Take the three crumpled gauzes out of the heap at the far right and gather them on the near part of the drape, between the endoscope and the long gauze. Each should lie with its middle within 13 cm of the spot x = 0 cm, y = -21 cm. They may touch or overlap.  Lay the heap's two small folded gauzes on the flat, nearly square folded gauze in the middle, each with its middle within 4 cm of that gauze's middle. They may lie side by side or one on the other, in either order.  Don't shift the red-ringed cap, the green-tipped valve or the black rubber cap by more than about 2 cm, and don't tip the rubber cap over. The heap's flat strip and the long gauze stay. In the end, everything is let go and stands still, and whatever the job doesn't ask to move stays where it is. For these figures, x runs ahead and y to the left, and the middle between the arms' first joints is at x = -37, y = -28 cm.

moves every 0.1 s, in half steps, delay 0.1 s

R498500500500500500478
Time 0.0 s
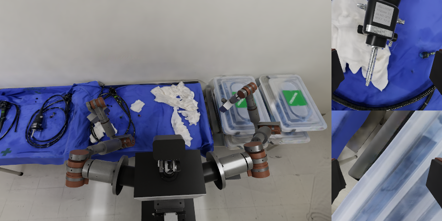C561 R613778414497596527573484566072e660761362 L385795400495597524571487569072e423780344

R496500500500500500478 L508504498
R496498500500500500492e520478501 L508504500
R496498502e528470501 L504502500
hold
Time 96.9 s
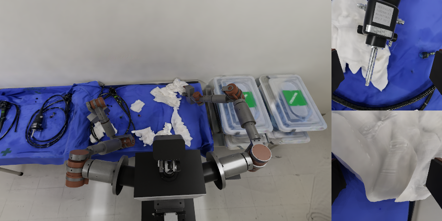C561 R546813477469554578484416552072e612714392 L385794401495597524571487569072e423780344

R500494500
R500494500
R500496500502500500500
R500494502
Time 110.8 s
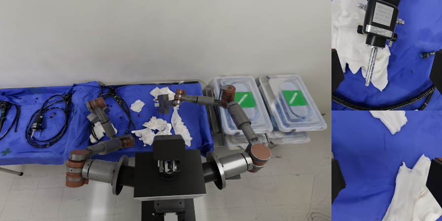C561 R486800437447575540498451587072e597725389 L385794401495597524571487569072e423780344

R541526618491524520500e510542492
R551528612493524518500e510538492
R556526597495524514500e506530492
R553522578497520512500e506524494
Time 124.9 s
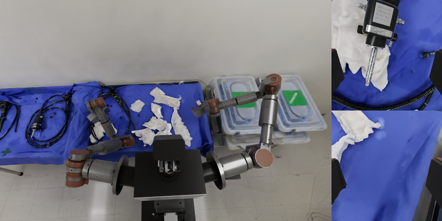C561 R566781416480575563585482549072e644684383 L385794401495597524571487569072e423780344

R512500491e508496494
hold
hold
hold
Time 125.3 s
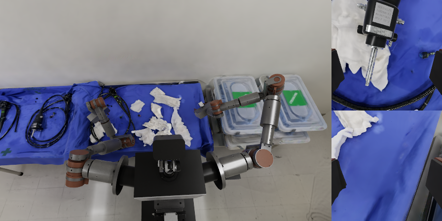C561 R567781414480576562585483549072e646683382 L385794401495597524571487569072e423780345

hold
L501496512502504502500e498498502
L510486542508514504500e494496510
L526472581516530509500e487492517
L545454616523544515500e483486527
L570440641527554519500e478480535
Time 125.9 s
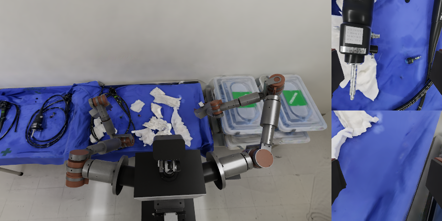C561 R567781414480576562585483549072e646683382 L392789417495593535585485551072e421778348

L599432653531564521500e474476541
L627428650533570524500e470472543
L656434635531574525500e468466547
L683444618529578525500e468460551
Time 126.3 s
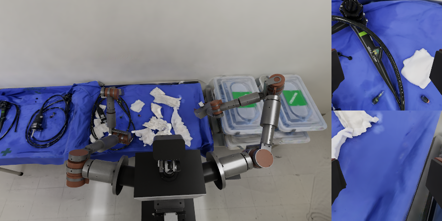C561 R567781414480576562585483549072e646683382 L420774449505582558600496497072e415772357

L694466593525578525500e468454551
L689492563519574525500e468452549
L681520536515570525500e468450545
L655548517511564523500e468450543
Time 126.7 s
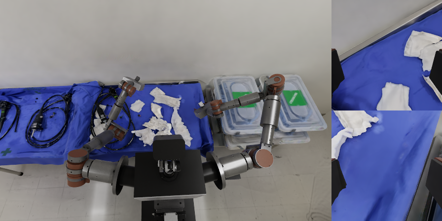C561 R567781414479575562585483549072e646683382 L462771464526575561581517444072e408763367

L622570503507554520500e470450537
L586584498503546520500e472450535
L552590496499536520500e477452529
L526588499499528516500e481456525
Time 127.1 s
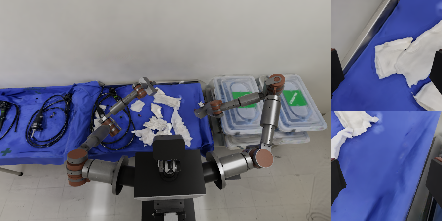C561 R567781414480576562585483549072e646683382 L484789464537578551553528420072e403753374

L500582506501522514500e479462519
L482568509499514512500e483470515
L478554509500510510500e487474511
L479538511502506506500e490480508
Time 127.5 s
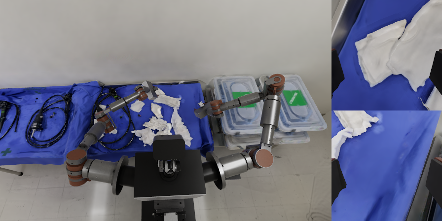C561 R567781414480576562585483549072e646683382 L482804466536581547539532414072e399746378

L484522507e494488506
L492506502e500496502
hold
hold
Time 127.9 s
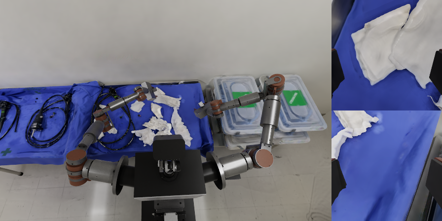C561 R567781414480576562585483549072e646683382 L480807466536581547538533414072e399745378

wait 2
L508514510502502498500e510506498
L521546527510506492500e526522491
L524568535517506489500e533536483
L517558521512506493500e529530485
L506528506e514512493
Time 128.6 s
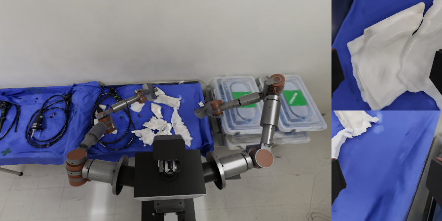C561 R567781414480575562585483549072e646683382 L484817473543574552536539415072e402748377

L500508500
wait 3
L500502500
L500504502
L502504502
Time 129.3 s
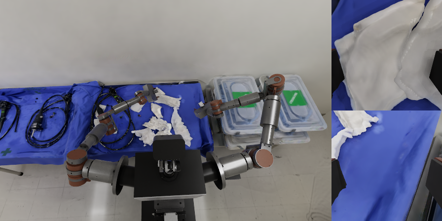C561 R567781414480576562585483549072e646683382 L484819473543573553536539415072e404751376

L500504502e517524487
L500504502e519528483
L502504502498496498500
L502506500
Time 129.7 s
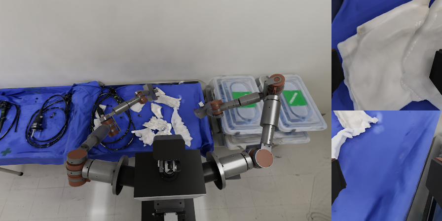C561 R567781414480576562585483549072e646683382 L484819474543573553537539416072e406753374

L500504502
L500504502
L500504502
L500504502e508510492
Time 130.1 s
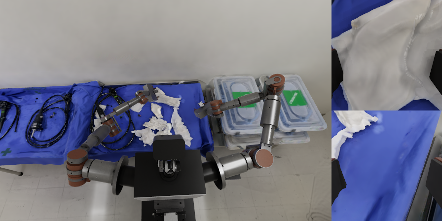C561 R567781414480576562585483549072e646683382 L484820474542574553537539416072e407753374

L500506500e510510492
L502506500
L500504500
L500504502
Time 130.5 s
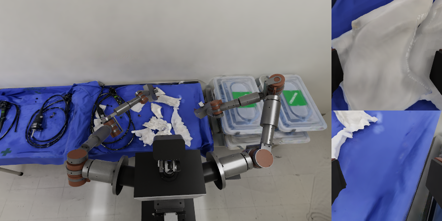C561 R567781414480576562585483549072e646683382 L484820475543573553537539416072e409754373

L500504502
L500504502
L500504502
L500500500
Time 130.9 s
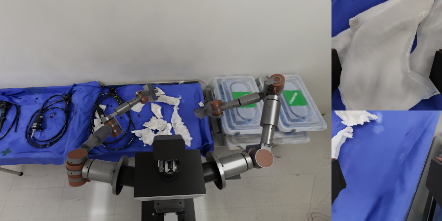C561 R567781414480576562585483549072e646683382 L484821475543573553537539416072e409754373

L500500500
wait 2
L500502500500500500495
L500502502500500500495
L500500502500500500494
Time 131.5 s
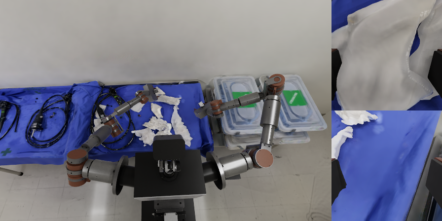C561 R567781414480575562585483549072e646683382 L484821475542573553537539416068e410754373

L500498498500500500494
L500500498500500500494
L498502500500500500494
L500500500500500500494
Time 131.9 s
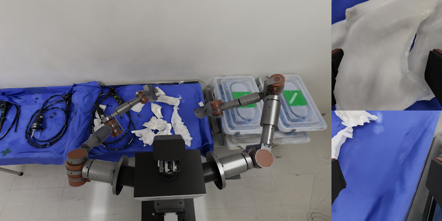C561 R567781414480575562585483549072e646683382 L484821475542573553537539416062e410754373

L500498500500500500494
L500500500500500500494
L500500500500500500494
L500500500500500500494
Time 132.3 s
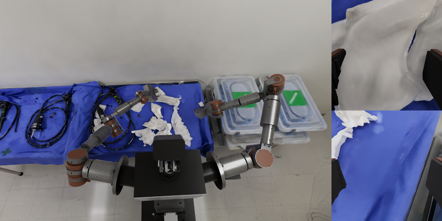C561 R567781414480575562585483549072e646683382 L484821475542573553537539416058e410754373

L500500500500500500507
L500494498
L502488496
L498470494
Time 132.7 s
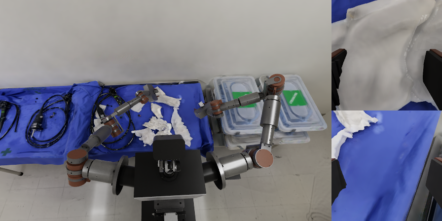C561 R567781414480575562585483549072e646683382 L485820475543573553537539416058e408754373

L492458492
L491442486
L489428481
L492456490
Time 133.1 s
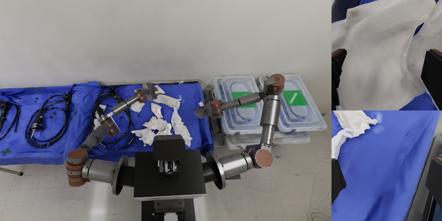C561 R567781414480575562585483549072e646683382 L483808471543574552537538416058e403754374

L498490500
hold
hold
hold
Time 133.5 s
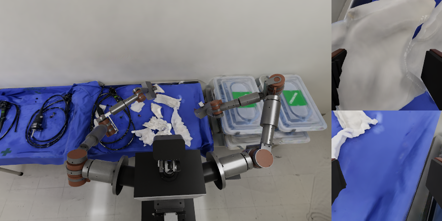C561 R567781414480575562585483549072e646683382 L483806471543573553537539416058e398753374

hold
L488502497e488500499
L458508488494500500500e456494502
L423516477486500499500e422486502
L394524463482498499500e396480499
L378528444478498501500e380472493
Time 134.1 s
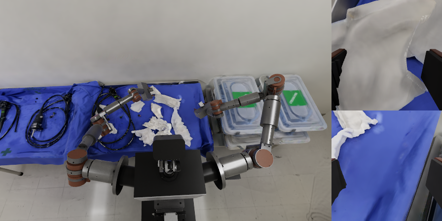C561 R567781414480575562585483549072e646683382 L469809466544577546538531413058e385751374

L375532428474500503500e380464487
L387528425474500503500e395462481
L407522432478498501500e415466480
L446512458486498501500e449478486
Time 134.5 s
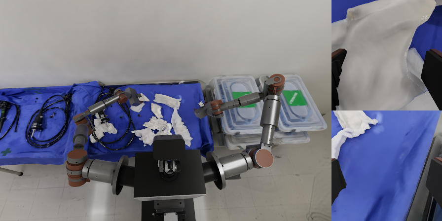C561 R567781414480575562585483549072e646683382 L446815450542585531538514409058e365745371

L477506481e480492495
L496500498
hold
hold
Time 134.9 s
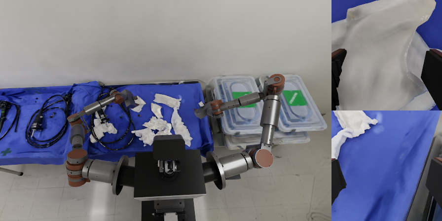C561 R567781414480575562585483549072e646683382 L442816448541587529538512408058e361743370

hold
L500512500e500508498
L500536500e506518494
L500542500e508520494
L500524498e502510496
L500504498
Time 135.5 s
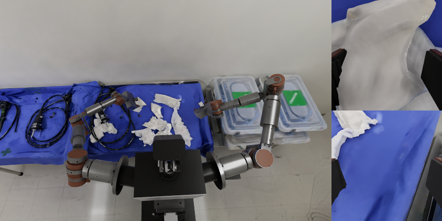C561 R567781414480575562585483549072e646683382 L443822448542586528538512408058e362745369

hold
hold
hold
L500500500502500498514
L502500502502500498514
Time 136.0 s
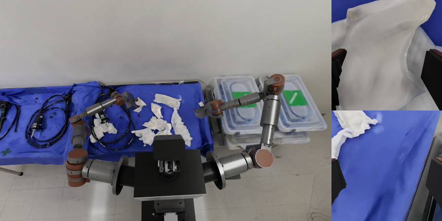C561 R567781414480575562585483549072e646683382 L443822448542586529538512408067e362747369

L502492500e507526488
L500484500e505532486
L504470498
L500458502
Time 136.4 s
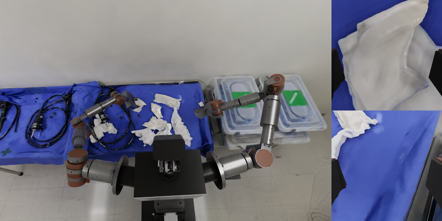C561 R567781414480575562585483549072e646683382 L443820447542586528538512408071e362748368

L500440502
L500428502e494492502
L500454504e500504498
L502490504
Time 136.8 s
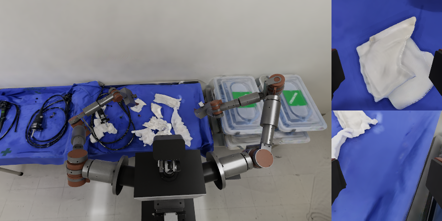C561 R567781414480575562585483549072e646683382 L442807448542586530539513409071e361746368

hold
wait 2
L502502500e500502500
L504504500498496500500e506502502
L508508498494490500500e512504505
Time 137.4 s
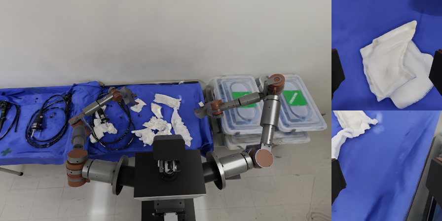C561 R567781414480575562585483549072e646683382 L443808448542586529540512409071e362747368

L514512499492486500500e520506507
L518514499490484500500e526506509
L522518499488480501500e532508511
L524520497486476501500e538508512
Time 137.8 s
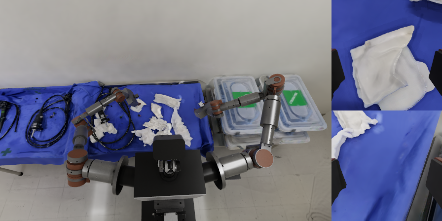C561 R567781414480575562585483549072e646683382 L446811447538588527551505414071e367748370

L530520495484474501500e542508512
L532522495484470501500e546508512
L534520494486466501500e548508510
L536520492486464503500e554508510
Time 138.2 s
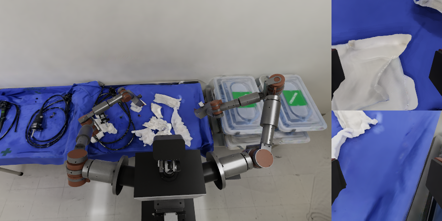C561 R567781414480575562585483549072e646683382 L452816446531592524570495429071e376750372

L538518492486464503500e560506511
L540516492488462503500e562504511
L540514490488460505500e566502509
L541510488490460506500e568500507
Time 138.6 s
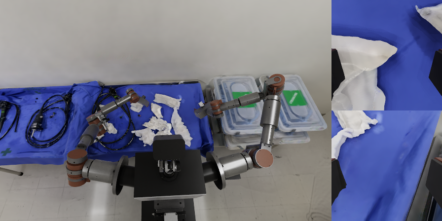C561 R567781414480575562585483549072e646683382 L460820444520595522589492454071e389751374

L543506488492458506500e566498505
L541504488494458508500e568496505
L543500488498458508500e568494503
L541496488500458506500e562494499
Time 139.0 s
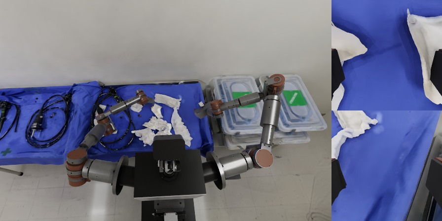C561 R567781414480575562585483549072e646683382 L468821442508597522599495487071e403751375

L539492488500460504500e560494497
L537490488502460504500e560492497
L535488488504462506500e558490495
L533486487506466506500e554490494
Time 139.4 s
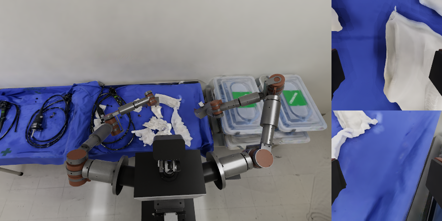C561 R567781414480575562585483549072e646683382 L475819439496597523598499519071e415749375

L533484487508466504500e550490492
L529484489508470502500e544490492
L524484491508474502500e540490492
L520484491508476502500e536490494
